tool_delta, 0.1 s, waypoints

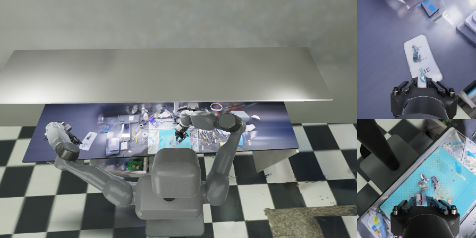R -9 1328 499, -19 96 -20, -72 0 69, 27. L -781 1312 483, 8 99 9, 77 0 -64, 22. Camera 1355, -1 88 47, 100 1 0

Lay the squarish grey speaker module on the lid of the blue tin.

R500500497500501500491 L498500496501500499499
